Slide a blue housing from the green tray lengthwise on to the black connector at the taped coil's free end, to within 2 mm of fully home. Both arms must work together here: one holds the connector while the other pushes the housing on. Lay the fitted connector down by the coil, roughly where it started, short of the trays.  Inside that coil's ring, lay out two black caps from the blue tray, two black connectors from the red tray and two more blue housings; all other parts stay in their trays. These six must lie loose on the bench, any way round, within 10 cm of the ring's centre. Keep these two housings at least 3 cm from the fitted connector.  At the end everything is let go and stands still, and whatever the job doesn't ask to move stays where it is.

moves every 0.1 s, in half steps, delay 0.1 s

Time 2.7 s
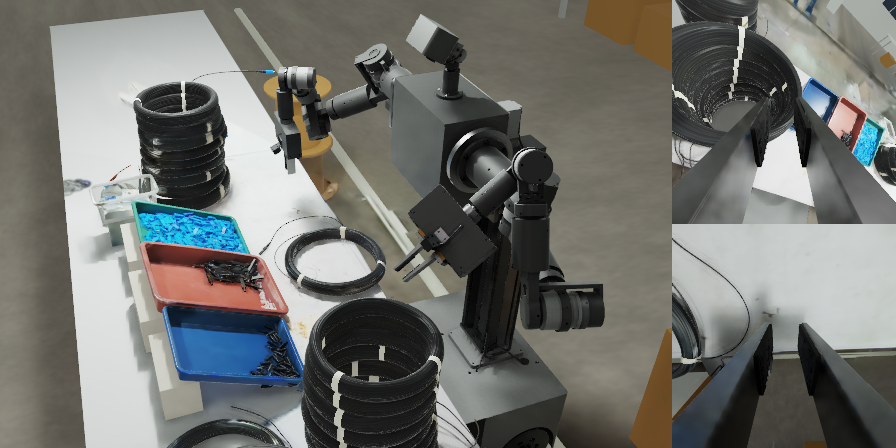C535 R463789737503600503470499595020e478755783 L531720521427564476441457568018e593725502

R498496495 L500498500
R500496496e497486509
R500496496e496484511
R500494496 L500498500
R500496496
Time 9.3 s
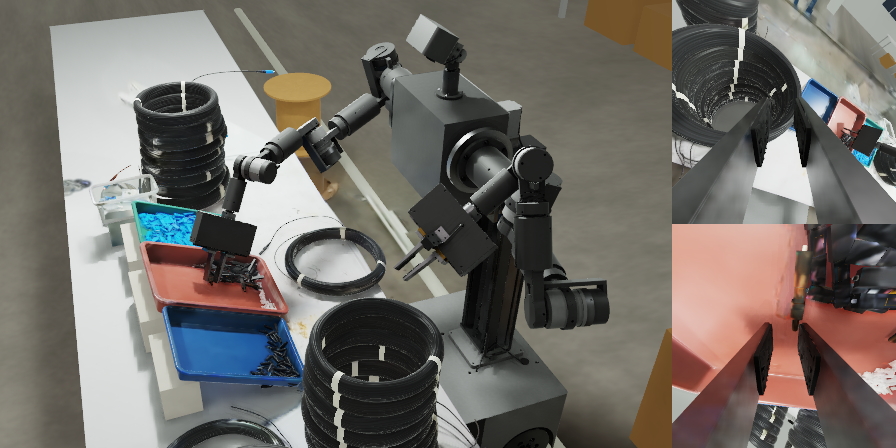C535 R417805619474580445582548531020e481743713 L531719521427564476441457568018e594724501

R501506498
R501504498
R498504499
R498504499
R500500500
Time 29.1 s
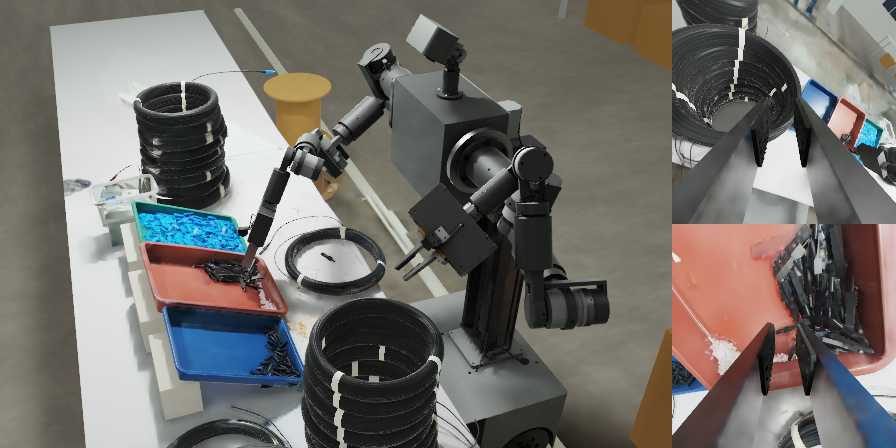C535 R430798631454583470485525596016e483752718 L531719521427564476441457568018e594724501

R410450477516474542500e496472482
R428456482515478535500e498474482
R449466487512484526500e497482490
R470478495507492515500e498488493
R490490498502498505500e499496497
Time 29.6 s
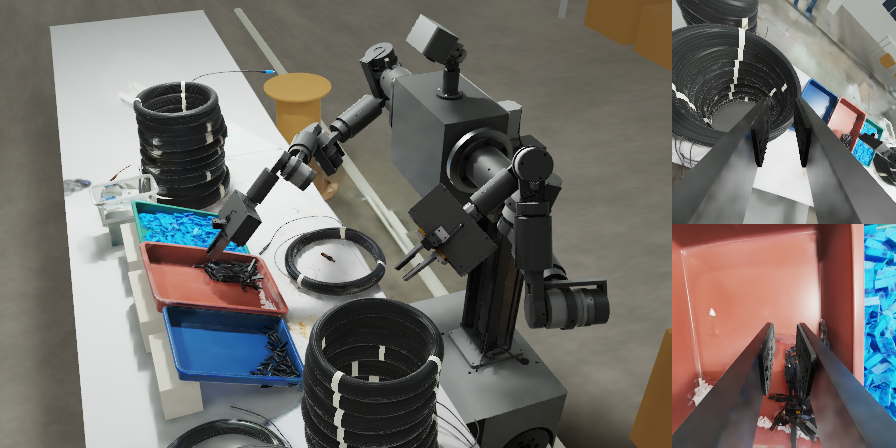C535 R416789628439573470466509594016e482747714 L531719521427564476441457568018e594724501

hold
hold
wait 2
R501532498e506512500
R506594496e518532503
R510606497e520536503
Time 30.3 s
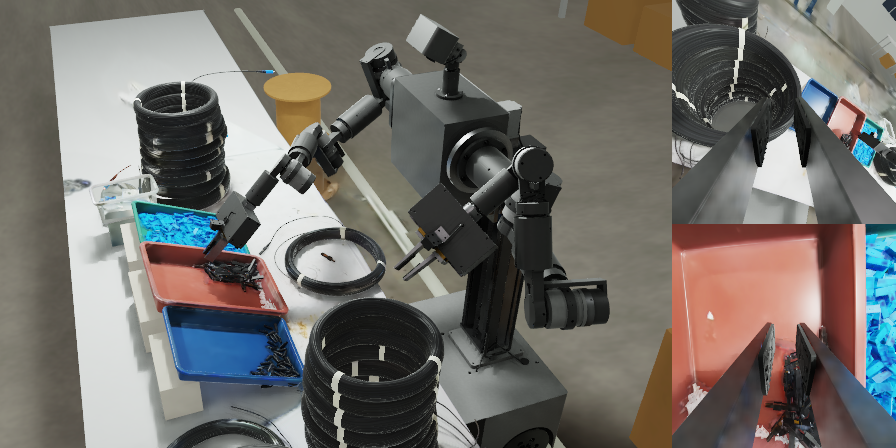C535 R417800627439573470466509593016e484749714 L531719521427564476441457568018e594724501

R506550500e510518502
R502510501
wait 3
R500502500
R500504500
R500504500
hold
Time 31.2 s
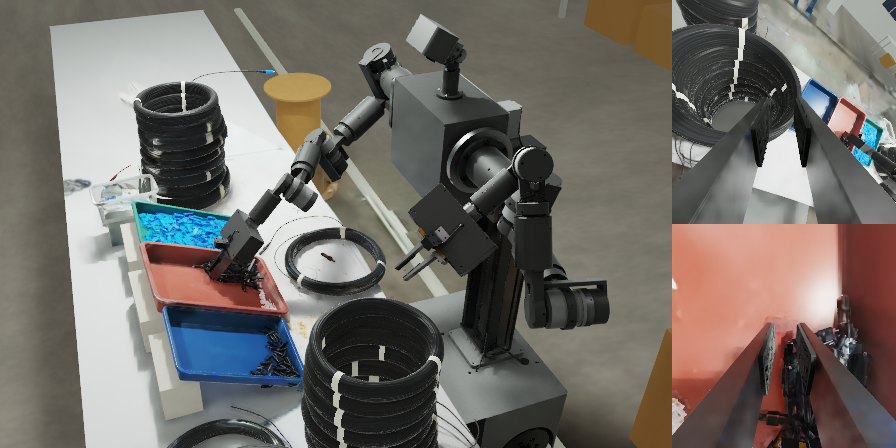C535 R417805627439573470466509593016e486752714 L531719521427564476441457568018e594724501

R500504500
R500506500
R500506500
R500504500
R500504500
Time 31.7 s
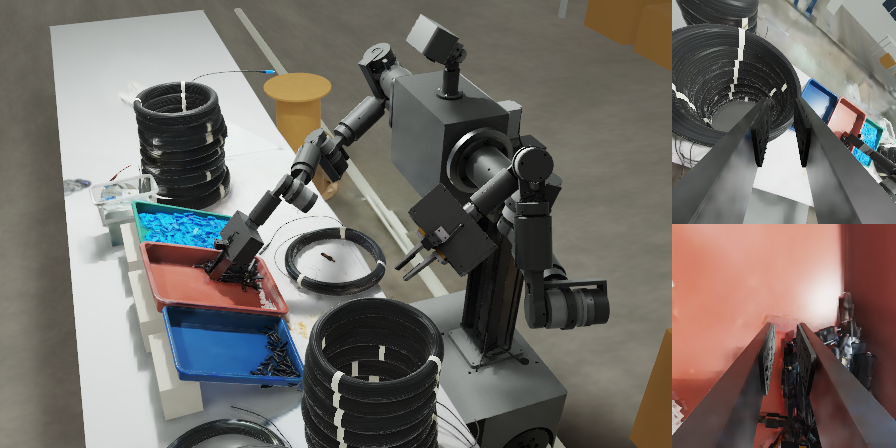C535 R417806627439573470466509594016e486752714 L531719521427564476441457568018e594724501

R500506500
R500506500
R500504500e492496505
R499504502e492496505
R497504501
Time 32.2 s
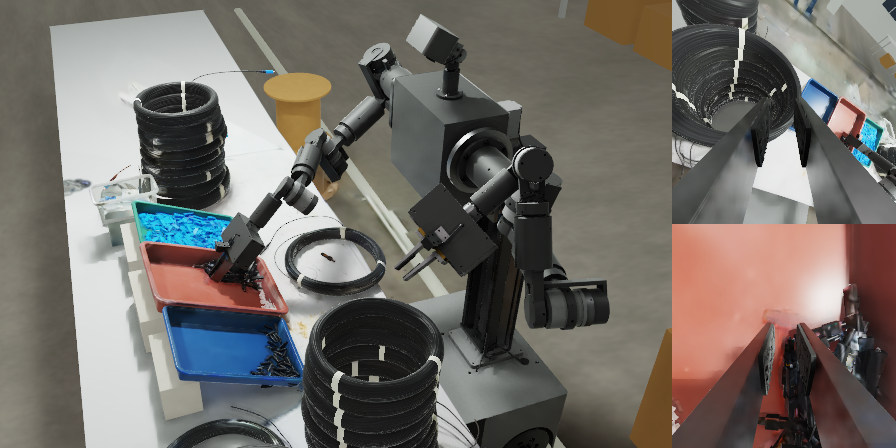C535 R417807627439573470466509593016e486752714 L531719521427564476441457568018e594724501

R498506499
R500504500
R502504501
R500506500
R500506500
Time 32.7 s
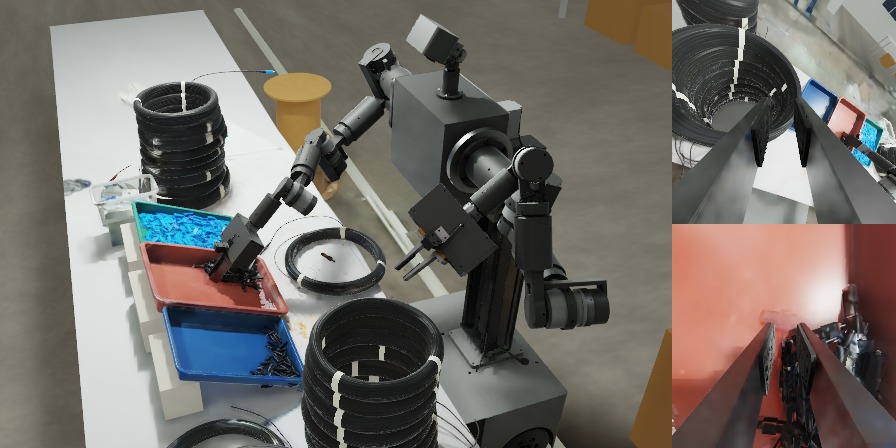C535 R417808627439573470466509593016e486752714 L531719521427564476441457568018e594724501

R500504500
R500500500
hold
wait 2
R500500500500500500489
R500500500500500500489
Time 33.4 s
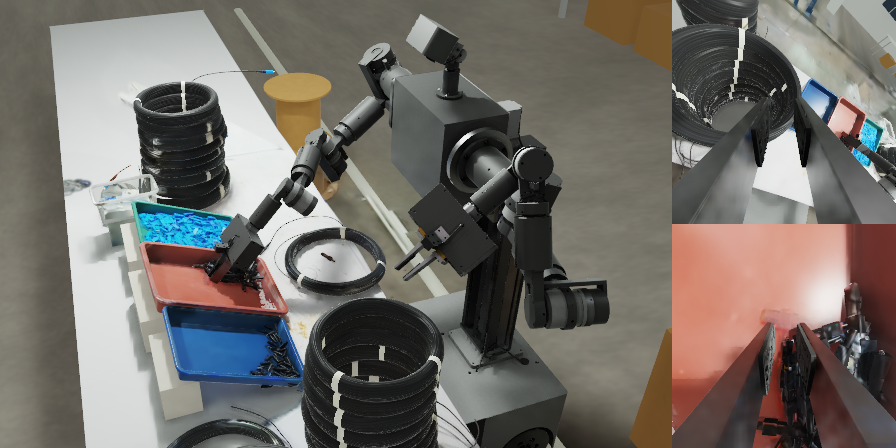C535 R417808627438573470465509593007e486752714 L531719521427564476441457568018e594724501

hold
hold
hold
R501498496
R503496493
R503496491
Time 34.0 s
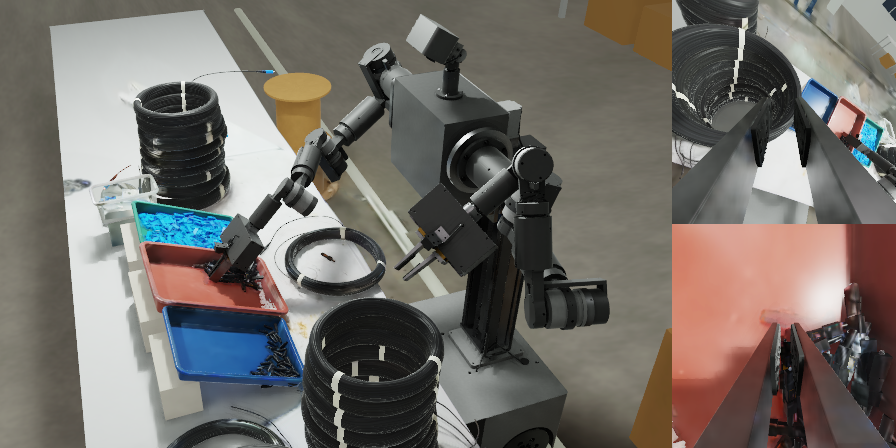C535 R417808627438573471466509594007e486752714 L531719521427564476441457568018e594724501

R503496493
R503496493
R503496493
R503496493
R502496494
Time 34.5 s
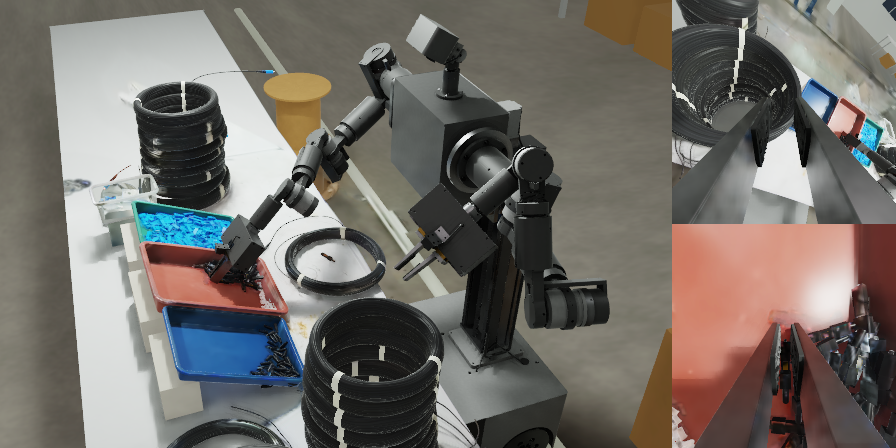C535 R418807625439573471466509594007e487751712 L531719521427564476441457568018e594724501

hold
R500488500
R500478500
R500484500
R500496500e493492502
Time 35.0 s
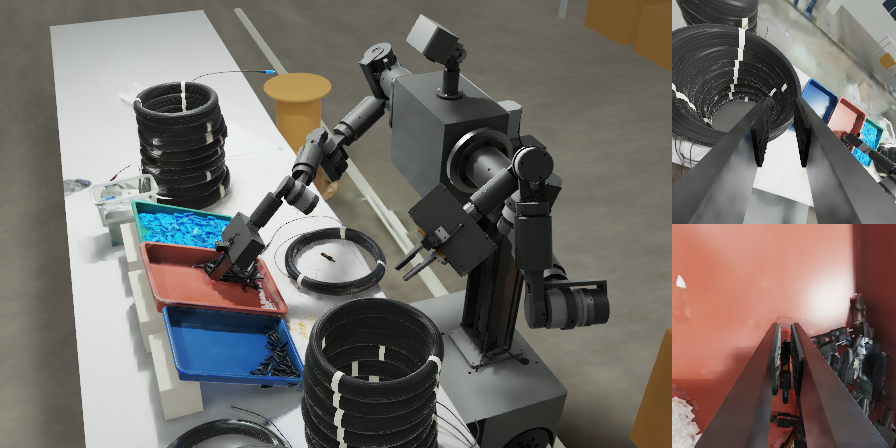C535 R418804624439573471466509594007e486750711 L531719521427564476441457568018e594724501

hold
hold
hold
hold
R506464502
R511430504
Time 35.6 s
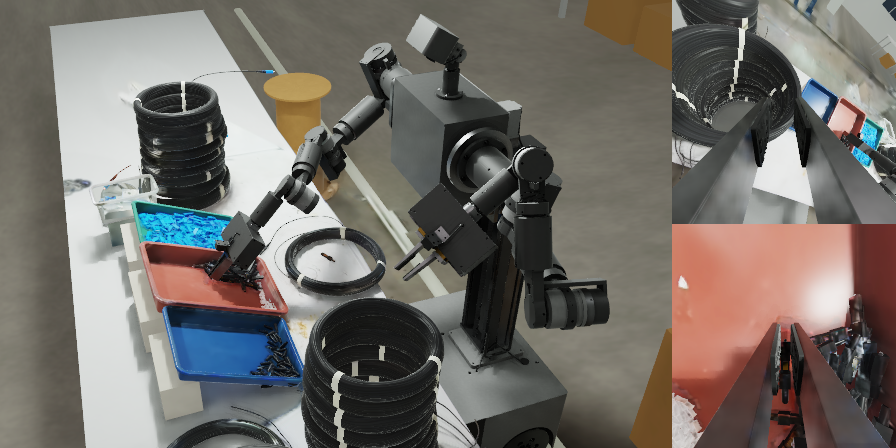C535 R420800624439573470466509593007e484747712 L531719521427564476441457568018e594724501

R511418504
R511420506
R506454502
R502490501
hold
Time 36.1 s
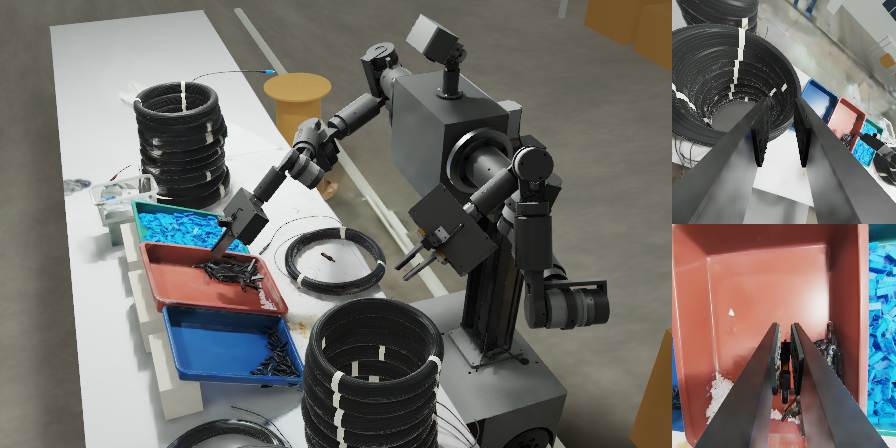C535 R421786624438573470465509593007e481743713 L531719521427564476441457568018e594724501

hold
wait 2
R504504501501502498500e500500500
R515510506498506493500e500502500
R533520510496510488500e501506503
R550530514494516481500e503510503
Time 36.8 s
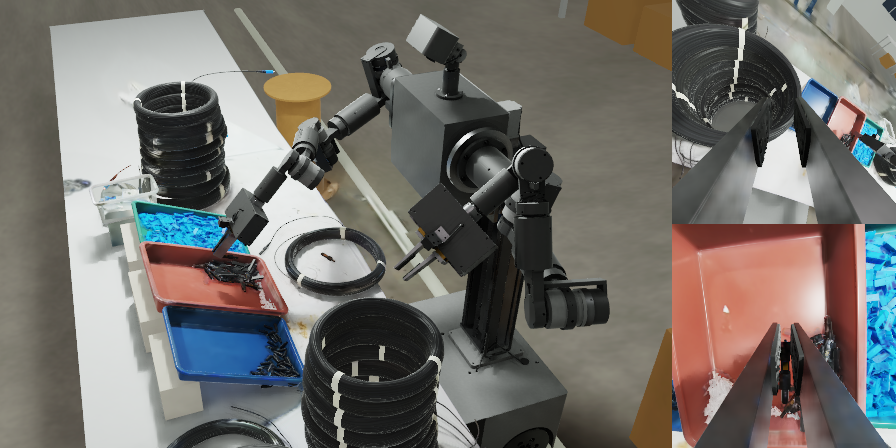C535 R426790627442577473472513595007e481744713 L531719521427564476441457568018e594724501

R564538522495522474500e504510501
R577540529496526471500e506512502
R589542535499528470500e506514502
R599542543500532470500e506514502
R601538549503534469500e507516503
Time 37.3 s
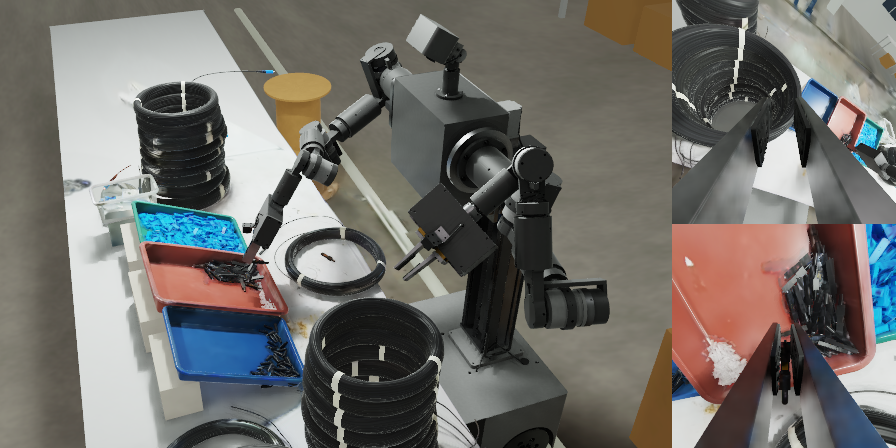C535 R448801636459590485505519598007e483747714 L531719521427564476441457568018e594724501

R609536558505534470500e507518503
R607528563508534473500e507518505
R602520570514534475500e508516501
R599512573514532480500e508514501
R589506576516530485500e507516503
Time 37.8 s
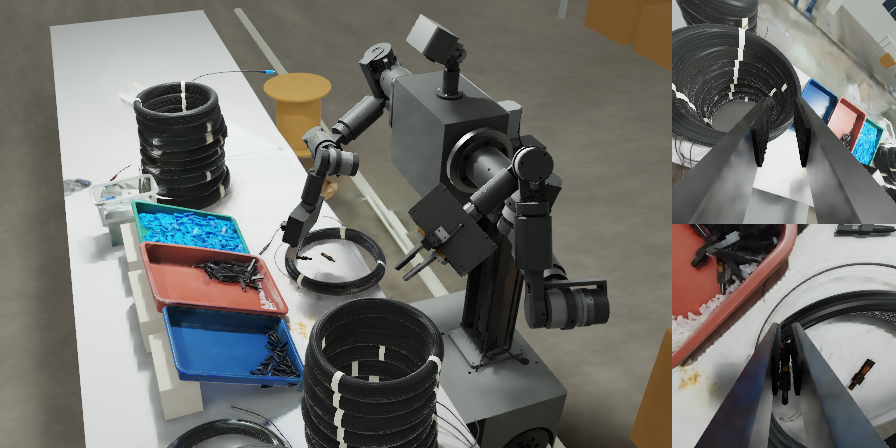C535 R474806652477597502537507592007e485751714 L531719521427564476441457568018e594724501

R578500576518528487500e510514502
R570494575518526492500e507514503
R557490570517522496500e507512503
R545488562516518497500e507512503
R535488554513514499500e507510503
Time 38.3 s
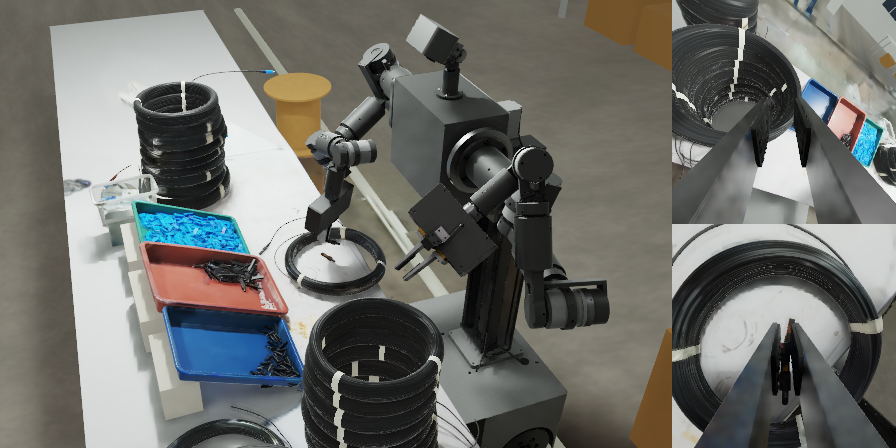C535 R491805672486597522559490580007e487754715 L531719521427564476441457568018e594724501

R526490544510510502500e506508502
R517492530507508503500e504506501
R508494518504504501500e502502501
R502498507e499502502
hold
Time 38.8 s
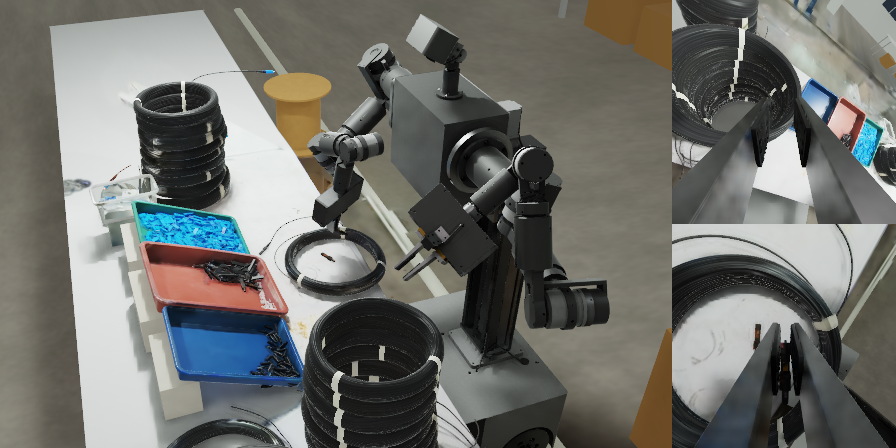C535 R496802679487595528563487576007e488756716 L531719521427564476441457568018e594724501

hold
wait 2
R500512500
R502524501
R502528501
R500526500e491496507
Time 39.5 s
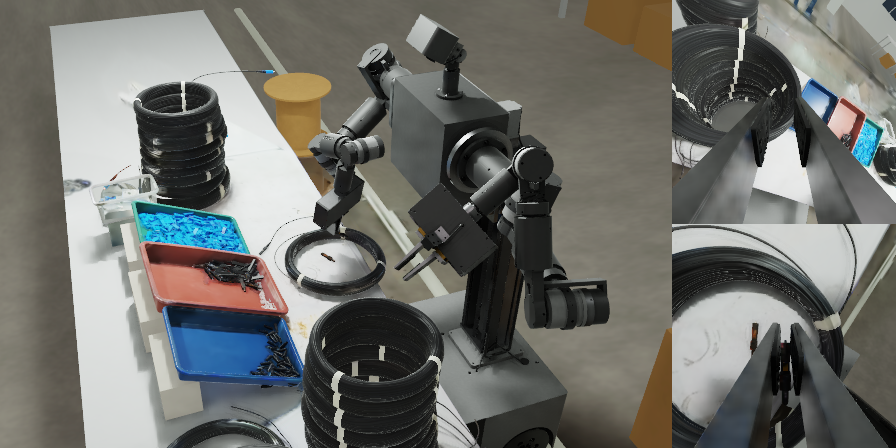C535 R497806679487595528563486577007e488757716 L531719521427564476441457568018e594724501

R500526500e491494507
R497526501
R498526499
R500526500
R500526500503500499500
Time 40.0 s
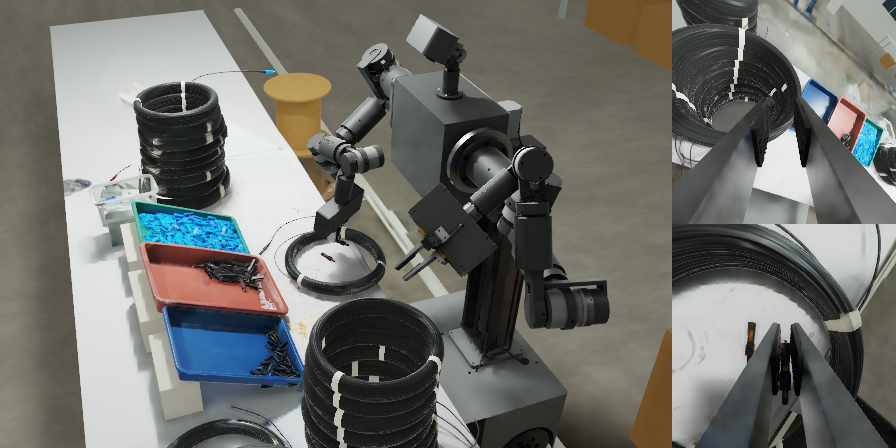C535 R497813679487595527563486577007e487758718 L531719521427564476441457568018e594724501

R500528500
R502526501
R501524503
R500518500
R500514500
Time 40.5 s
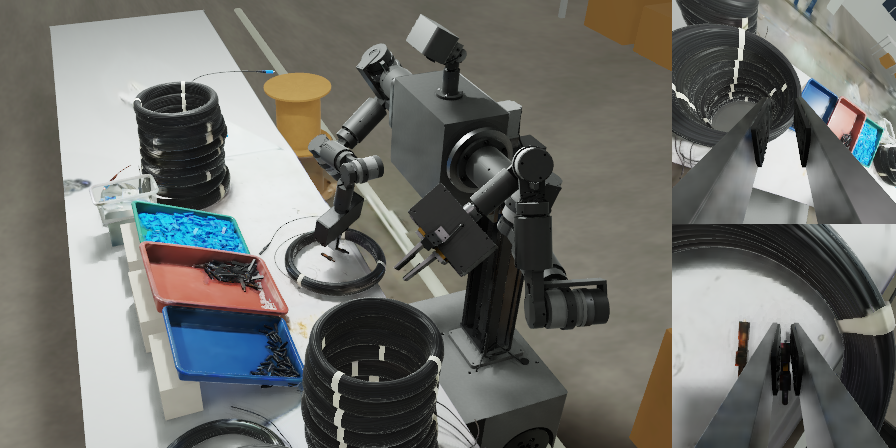C535 R497819679488595529563485576007e488760719 L531719521427564476441457568018e594724501

R500508500500500500511
R500502500500500500511
hold
hold
hold
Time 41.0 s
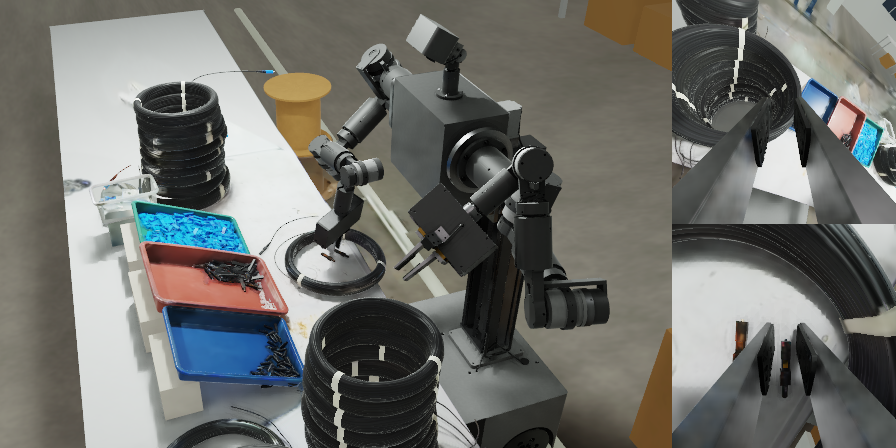C535 R496819679488595529563485576017e488758718 L531719521427564476441457568018e594724501

hold
R500460500
R500420500
R499406497
R499406497
R501446498
R500488500
